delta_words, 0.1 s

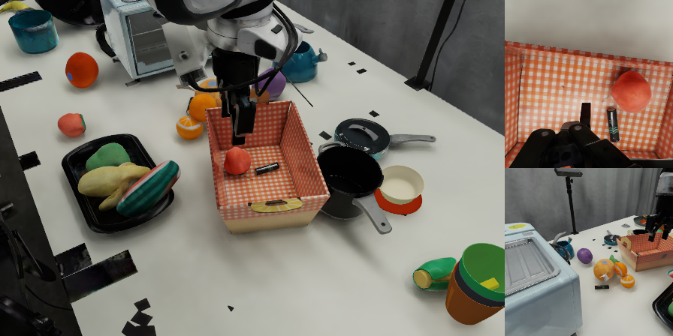R -33 447 565, -8 100 4, -29 -6 95, 70. Camera 585, 0 69 72, 100 0 0

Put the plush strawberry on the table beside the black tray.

R right 10 down 24 away 18 tipaway 2 tipleft 1 open 1
